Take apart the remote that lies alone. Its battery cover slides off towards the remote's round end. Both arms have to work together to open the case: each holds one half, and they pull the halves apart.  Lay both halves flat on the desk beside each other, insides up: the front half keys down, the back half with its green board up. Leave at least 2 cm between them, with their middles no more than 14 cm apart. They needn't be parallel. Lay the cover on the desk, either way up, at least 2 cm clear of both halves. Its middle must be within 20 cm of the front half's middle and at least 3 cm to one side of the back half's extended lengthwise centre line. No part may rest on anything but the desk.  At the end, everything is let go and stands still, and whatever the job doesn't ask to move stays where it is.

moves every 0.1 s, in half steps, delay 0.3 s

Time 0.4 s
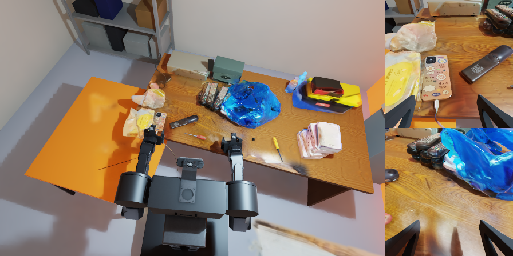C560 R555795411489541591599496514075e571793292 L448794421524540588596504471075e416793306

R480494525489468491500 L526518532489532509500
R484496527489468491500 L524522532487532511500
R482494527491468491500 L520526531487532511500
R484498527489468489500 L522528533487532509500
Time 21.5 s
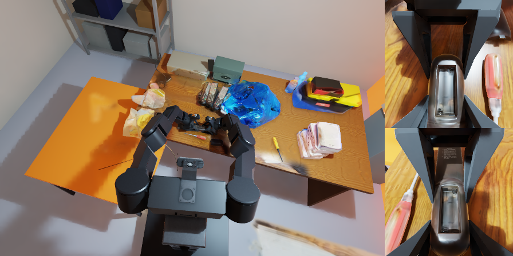C560 R516818435419558508510500600044e567744375 L509816436571570493490501400040e444743386

L496506500
hold
L494504500
L494506498
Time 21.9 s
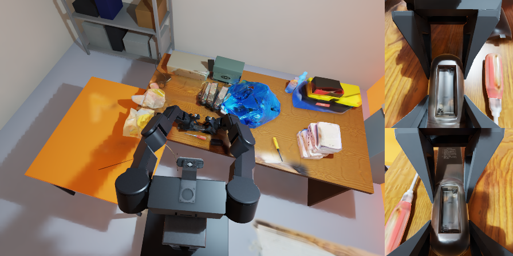C560 R516818435419558508510500599044e567744375 L509816436571570493490501401040e444743386

L496504500
hold
L496502500
L496504498
hold
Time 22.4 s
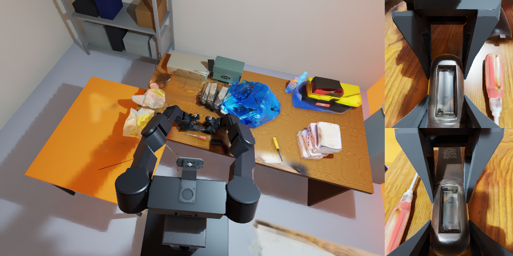C560 R516818435419558508510500599044e567744375 L509816436571570493490501401040e444743386

hold
hold
L500494498
L500488498
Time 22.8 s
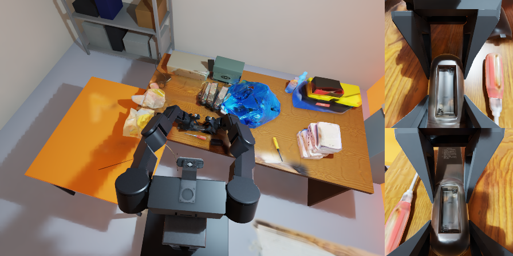C560 R516818435419558508510500599044e566743375 L509816436571570493490501401040e444743386

R500504498 L496480498
R502504500 L498472502
R508504499 L502464504500500494490
R512504501 L510458505501502492490
R512502503 L512456505503502492490
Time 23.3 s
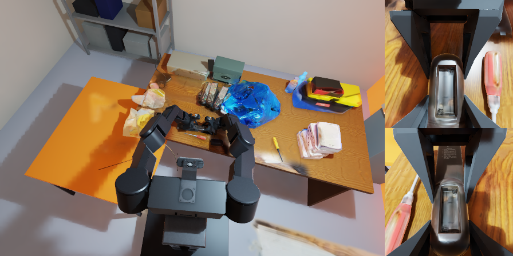C560 R514818434418557507509500600044e566744376 L507816435568573494491500400039e441744385

R512500503 L512464505504502494490
R512500501 L514468503503502492490
R510498501 L512472501502502494490
R504496500 L512466503501502492490
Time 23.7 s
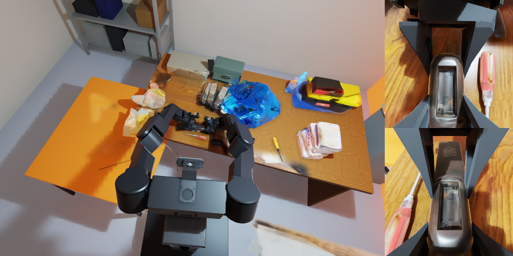C560 R514818435419558507509500600044e565743376 L507812436568573494491500400037e438745384

R498494500 L512468503502502494490
R496496498 L512470503504502494490
R492496499 L514474503503502492490
R490496499 L512480501501502492490
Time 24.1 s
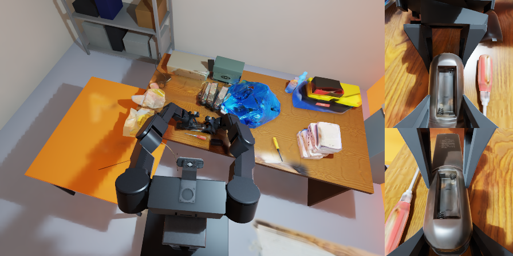C560 R516818435420559508510500599044e566743376 L507810435568573493491499400037e437746384

R492496499 L510486501
R492498499 L508488501
R492498499 L508486501
R492498499 L506488502
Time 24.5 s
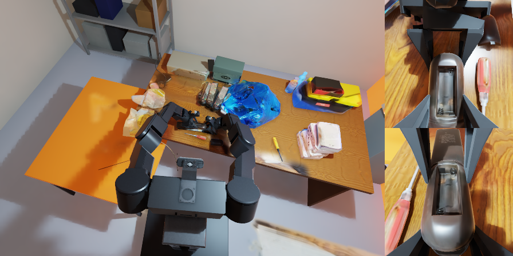C560 R516818435420559508510500599044e567743375 L507808436569572493491500400037e436746384

R494498498 L506490502
R494498498 L504492502
R494500498 L504494502
R496500498 L502496502
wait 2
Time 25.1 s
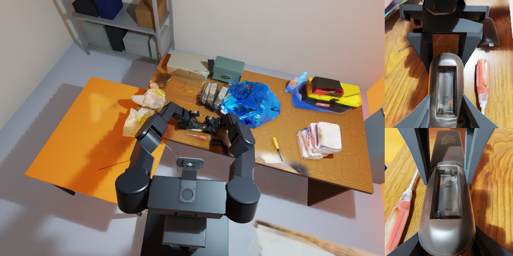C560 R516818435419558508510500599044e567743375 L508807436570571493490500400037e436746384

hold
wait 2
R500500500500500500527 L494486500502500500490
R500500500500500500527 L486474501504500500490
R508486495494502502524 L484472499515504491490
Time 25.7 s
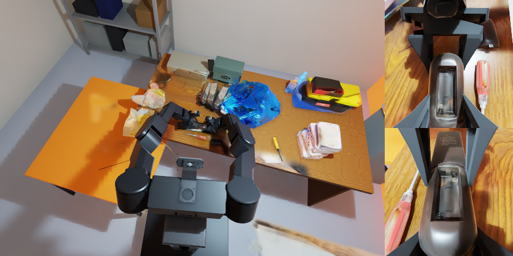C560 R516818435419558508510500600044e567743375 L508807436570571493490500400037e435746384

R515474491488504505506 L481490489523508486490
R534456492481508509500 L480504477527512488490
R549448489473512510500 L484502475529514488490
R542454495473514510500 L490494477531516486490
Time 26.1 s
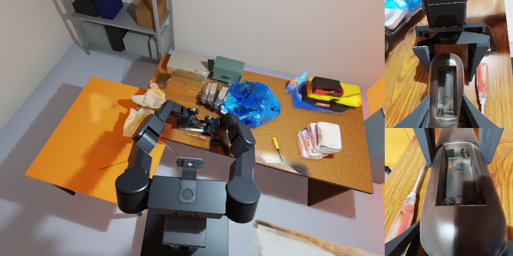C560 R515815433418557505510505599069e569743375 L506801437574567499488511401037e429748382

R532462498475514512500 L490494475531516486490
R522476494471514510500 L488498473531514486490
R520482495471516510500 L486502473529514486490
R516488493469516510500 L488502471529514488490
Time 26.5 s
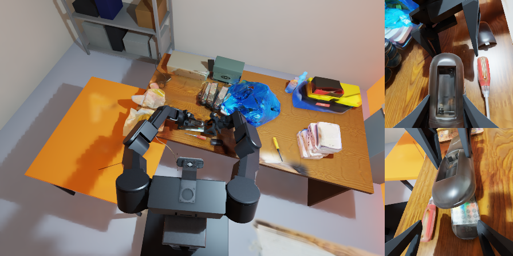C560 R520807429414552498514527595069e574744373 L503798435581558506483535408037e419752377

R503488492469512514500 L488500475529514488490
R503510484478506500500 L494504476516510493490
R506526468472504498500 L491508481516508493490
R500504472468510508500e546558445 L493500480525512486490
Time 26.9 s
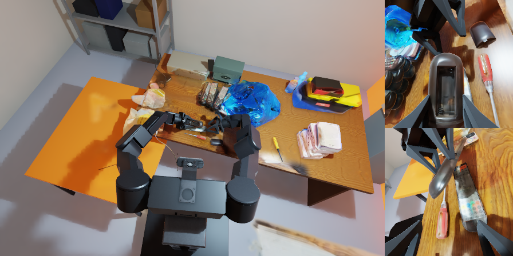C560 R523798430409540498518545587069e575747370 L501796432588546511480558421037e411754373

R494480464477502516500e549530457 L484506475527512486490
R506478477476500504500 L484508475527512488490
R495472484477504510500 L492506472527512488490
R486482477475504510500 L496502474527512486490
